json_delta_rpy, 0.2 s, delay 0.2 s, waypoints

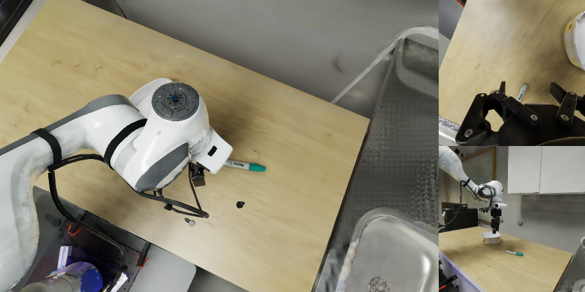R 468 -195 151, -5 -4 -100, 83 55 -6, 84. Camera 357 -304 868, 23 10 -97, 41 -91 0

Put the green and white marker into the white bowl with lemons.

{"arm": {"position": {"x": 36.0, "y": -54.1, "z": -26.2}, "rotation": {"roll": 0.6, "pitch": -1.1, "yaw": -6.5}}}
